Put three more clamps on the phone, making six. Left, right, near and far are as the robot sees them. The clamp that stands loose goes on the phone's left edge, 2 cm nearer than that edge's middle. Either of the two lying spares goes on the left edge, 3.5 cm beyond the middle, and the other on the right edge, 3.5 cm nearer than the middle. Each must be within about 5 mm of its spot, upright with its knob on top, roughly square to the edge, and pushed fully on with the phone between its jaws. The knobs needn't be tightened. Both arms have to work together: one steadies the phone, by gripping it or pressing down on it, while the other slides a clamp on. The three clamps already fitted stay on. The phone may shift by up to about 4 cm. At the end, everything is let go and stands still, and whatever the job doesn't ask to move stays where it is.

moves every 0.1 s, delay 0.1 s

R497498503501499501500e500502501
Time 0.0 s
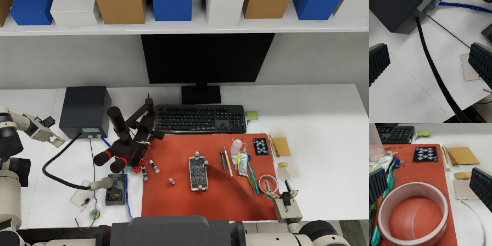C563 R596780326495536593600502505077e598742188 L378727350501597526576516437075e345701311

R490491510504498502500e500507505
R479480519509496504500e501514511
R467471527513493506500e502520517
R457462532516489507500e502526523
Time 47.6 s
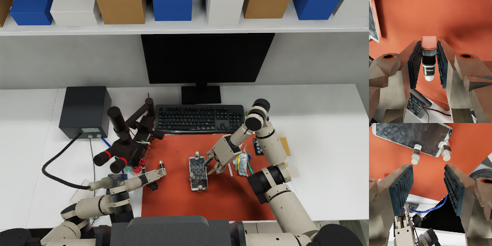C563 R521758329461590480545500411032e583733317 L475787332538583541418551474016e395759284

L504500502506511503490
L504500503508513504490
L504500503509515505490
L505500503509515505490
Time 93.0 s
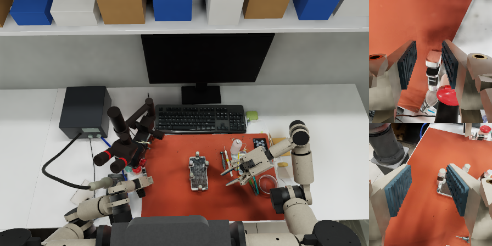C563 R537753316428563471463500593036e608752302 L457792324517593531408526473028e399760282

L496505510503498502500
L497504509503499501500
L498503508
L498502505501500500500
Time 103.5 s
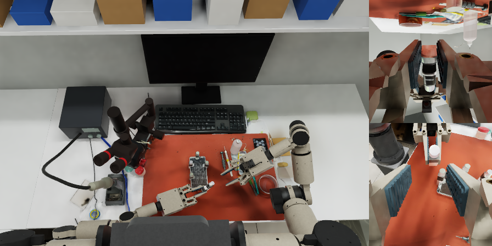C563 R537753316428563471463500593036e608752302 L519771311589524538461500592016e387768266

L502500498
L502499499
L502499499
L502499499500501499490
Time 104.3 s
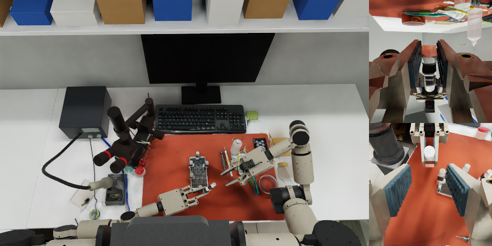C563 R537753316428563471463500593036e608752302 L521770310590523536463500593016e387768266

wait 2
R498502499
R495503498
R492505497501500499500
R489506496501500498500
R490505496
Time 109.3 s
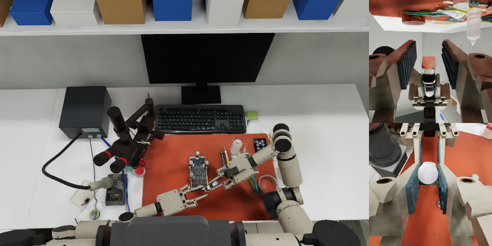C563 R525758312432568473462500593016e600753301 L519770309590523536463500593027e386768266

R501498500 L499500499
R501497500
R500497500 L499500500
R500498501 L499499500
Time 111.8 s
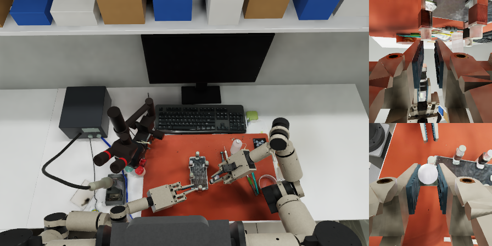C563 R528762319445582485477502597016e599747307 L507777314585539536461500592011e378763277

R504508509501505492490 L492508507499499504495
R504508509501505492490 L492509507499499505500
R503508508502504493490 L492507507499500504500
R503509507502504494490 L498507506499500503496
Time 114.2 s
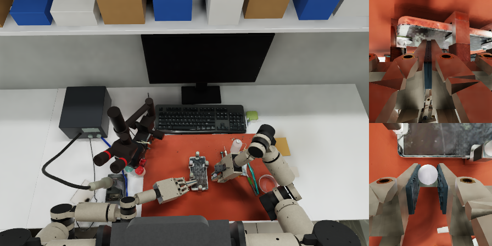C563 R530784328465594498493500600016e597751304 L511789323580549536459500591000e384760283

R500504500 L500501500
R500503500 L501501500
R500503500
R500503500 L500501500
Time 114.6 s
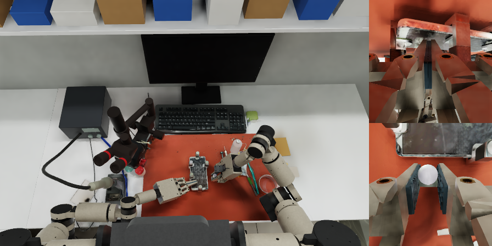C563 R530786328465594498493500600016e597751303 L511790323580549536459500591000e384760283

R500503500
R500502500 L501501500
R500502499
R500502499 L500501500
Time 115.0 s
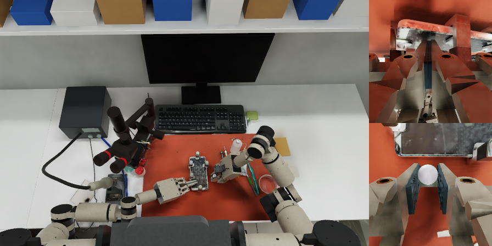C563 R530787328465594497493500600016e598752303 L511790323580549536459500591000e384760283

R500502500 L500502500
R500502500 L500502500
R501503500
R501503500 L500502500
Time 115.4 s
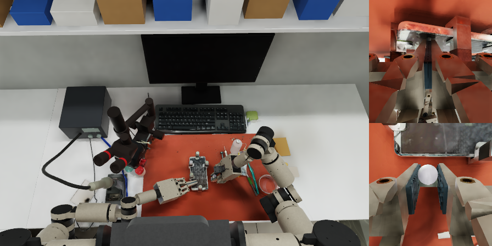C563 R530787328465594497493500600016e598752302 L511790323580549536459500591000e384760283

hold
R500501500
R500502500 L500502500
hold
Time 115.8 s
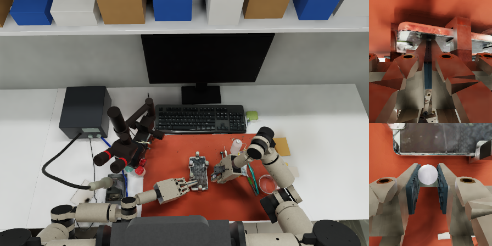C563 R530788328465594498493500600016e598752302 L511790323580548536459500591000e384761283

R500500500 L500500500
R500500500
R500498500
hold
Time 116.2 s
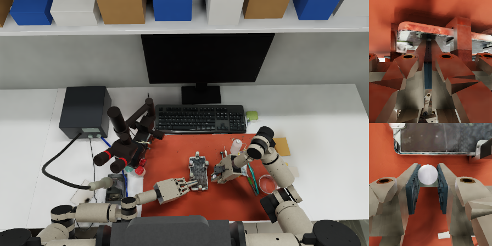C563 R530787328466594497493500600016e598752302 L511790323580548536459500591000e384761283

hold
hold
R499500500500500502490
R499501499500500504490
R499502499500500505490
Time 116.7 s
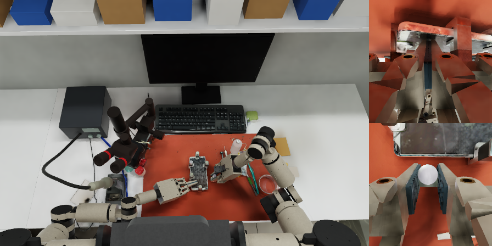C563 R530787328464593497493500600016e598753302 L511790323580548536459500591000e384761283

R498502500500500506490
R499501500500500505490 L500501500
R499501499500500504490
hold
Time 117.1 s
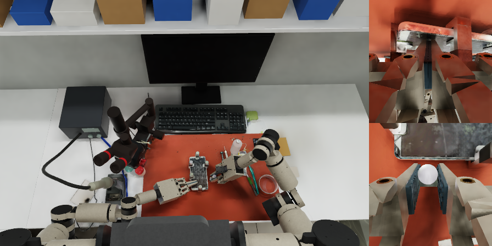C563 R529788328457590497493500600016e601755299 L511790323580548536459500591000e384761283

hold
hold
hold
R500500500500500500514 L500501500
R500500500500500500510 L500502500
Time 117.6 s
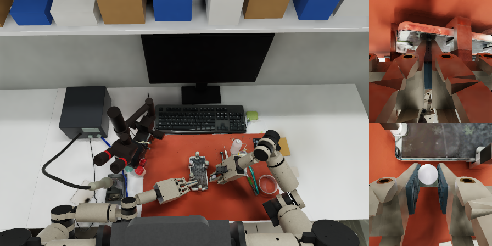C563 R529788328456590497493500600016e601756298 L511790323580548536459500591000e384761283

R500500500500500500508
hold
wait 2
R500500500500500499500
R500501500500500497500
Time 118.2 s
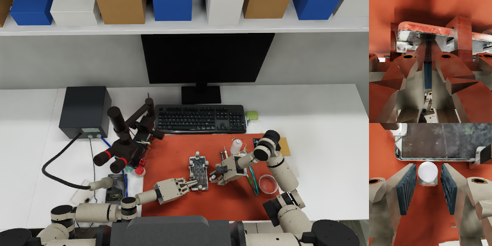C563 R529788327456590497493500600025e601755298 L511791323580548536459500591000e384761282

R500501500500500495500
R501501500500500494500
R500501500500500495500
R500501499500500496500
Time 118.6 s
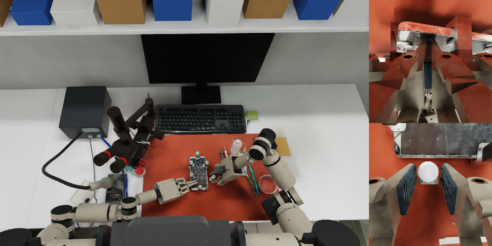C563 R530789327463593497493500600025e599754300 L511791323580548536459500591000e384761282

R500500500500500498491
R500500500501500499491
R500500500501500499484
R500500500500500500487
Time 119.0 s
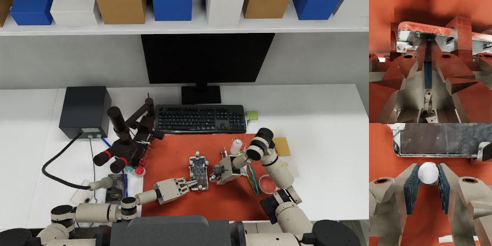C563 R530789327465594498493499600017e598753301 L511791323580548536459500591000e384761282

R500500500499500500488
R500500500500500500493
R500500500500500500493
R499500500500500500493
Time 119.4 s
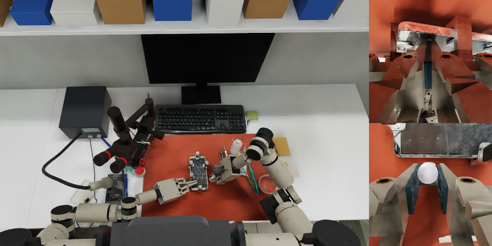C563 R529789327465594498493500600016e598753302 L511791323580548536459500591000e384761282

hold
R497500500
R495500501
R493500501
R493500500
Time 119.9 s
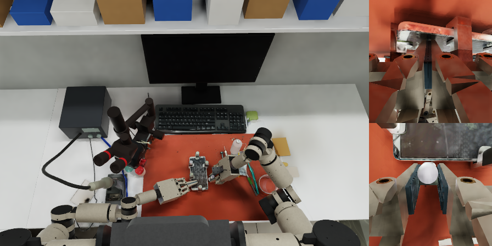C563 R528789327465594498493500600016e597753302 L511791323580548536459500591000e384761282

R493500499
R492500500
R492500500
R493500500
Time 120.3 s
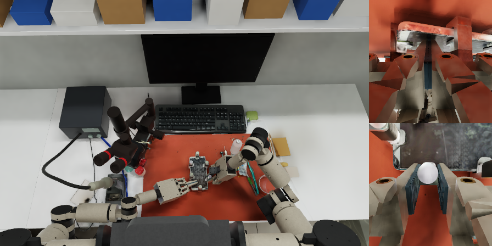C563 R525789327465594498493500600016e594752302 L511791323580548536459500591000e384761282

R494499500
R494500500
R496500500
R498500500
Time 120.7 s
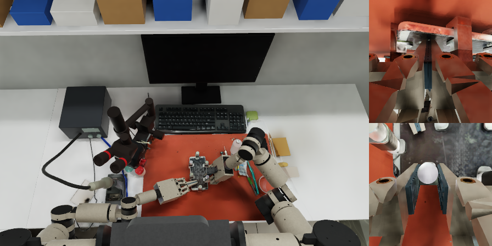C563 R523789327465594498493500600016e592752302 L511791323580548536459500591000e384761282

hold
hold
R499500500500500500515
R499500500500500500515
R499499500500500500512
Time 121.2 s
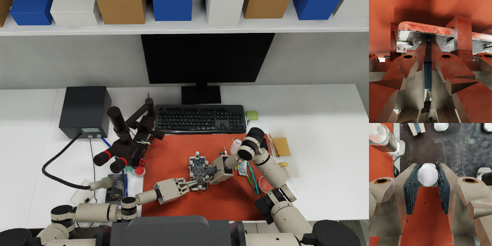C563 R522789327465594498493500600028e592752303 L511791323580548536459500591000e384761282

hold
hold
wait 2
R500498500 L500500500
R500496500 L500498500
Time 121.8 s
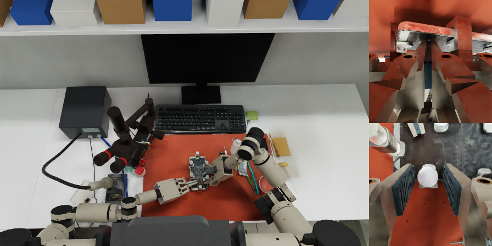C563 R522788327465594498493500600029e592751303 L511791323580548536459500591000e384761283

R500491500 L497495499
R500487500 L495493498
R500490500 L497494499
R501490500 L496494499
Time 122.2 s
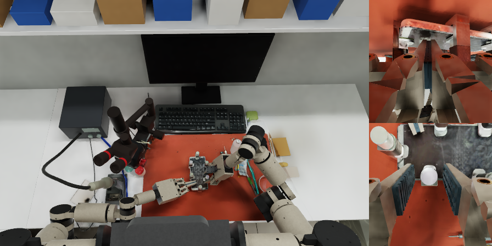C563 R522784327466594498493500600029e591750305 L510789323580549536459500591000e383760283

R501487500 L493493498
R501486501 L492493497
R500488501 L494493497
R500489501500500500510 L495495498
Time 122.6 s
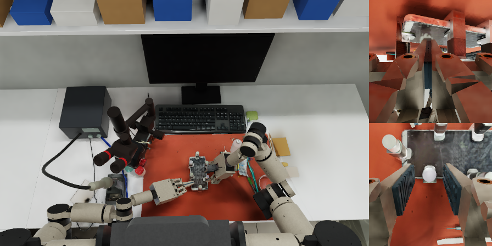C563 R523779327466594498493500600029e590747307 L507786321580549536459500591000e381760283

R501489500500500500510 L495496499
R501489500500500500507 L496496499
R501491501 L496496498
R501492501 L496497498
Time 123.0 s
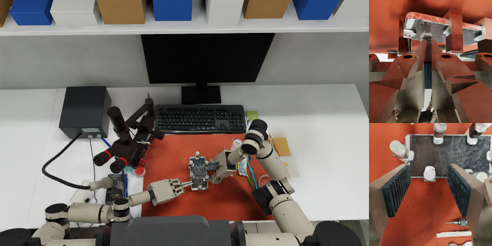C563 R523775327466594497493500600038e589745309 L505784321580549536459500591000e379760284

R501492500e494499501 L497498499
R500494500e494500500 L498498500
R499495500500500501505 L498498500
R501495500500500500505 L498499499
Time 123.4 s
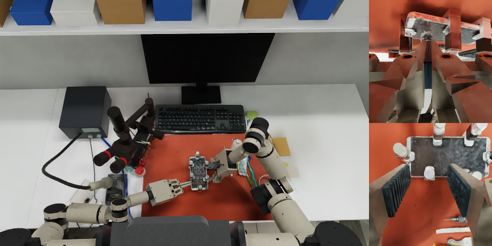C563 R523773327466594497493500600039e588744310 L504784320580549536459500591000e378760284

R501495500 L499499499
R500495500
R500495500 L499499500
R500496500
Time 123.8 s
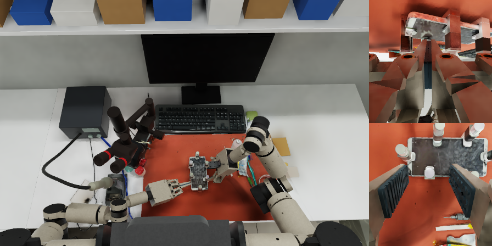C563 R524770327466594497493500600042e587743311 L504783320580549536459500591000e378760283

R500497500 L499499500
R501497500
R501497500
R500497501 L499499500
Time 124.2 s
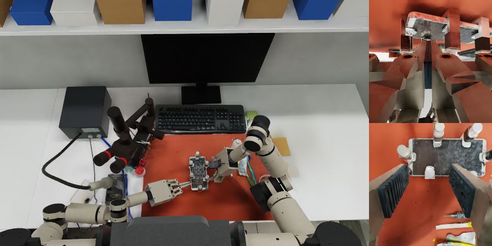C563 R524769327466594497493500600042e587742311 L503783320580549536459500591000e377760283

R500497501
R500498500
R500498500
R500497500
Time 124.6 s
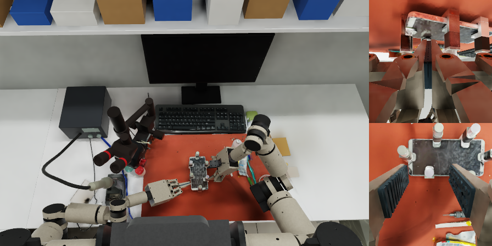C563 R524768327466594497493500600042e587742312 L503783320580548536459500591000e377760283

R500497500
R500498500
R500498500
R501497500
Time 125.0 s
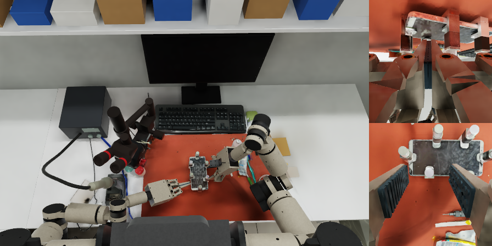C563 R524767327466594497493500600042e587741312 L503783320580549536459500591000e377760284

R501498500
hold
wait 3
L497498498
L494496497
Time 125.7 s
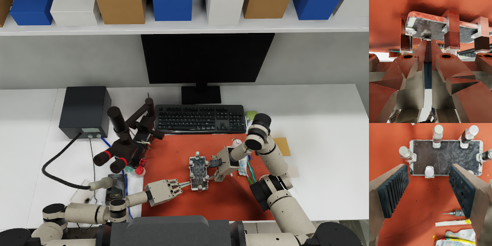C563 R524767327466594497493500600042e587741312 L503783320580549536459500591000e377760283

R498500500500501501500 L491495496500500499514
R497500500499502501500 L490495494500500499506
R497500500499503501500 L489495494
R498500500 L490495495
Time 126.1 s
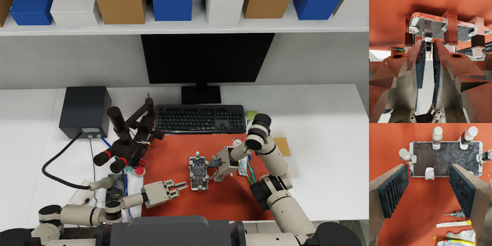C563 R524767327465594498495501600042e586741312 L499780317580548536459500591006e373760282

R497501500498503501500 L490496495501498498506
R495501500497505501500 L489496494502497497507e491511478
R494501500498505501500 L489498493501497497506
R494501500498504502500 L489497493501498497500
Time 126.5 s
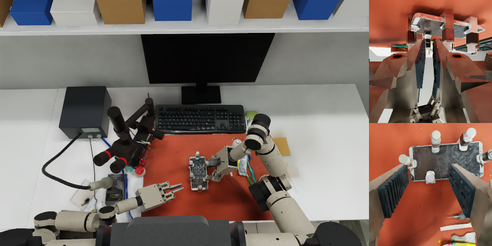C563 R522767327463593497501503600042e586742311 L495778315580545539456499590008e370762276

R494501500498504502500 L488497493501498498500
R496500500498503501500 L491498495500498498500
R496500500498504501493 L492499494501497497515e494507475
R494501500498505501493 L490499493502496496515e492509467
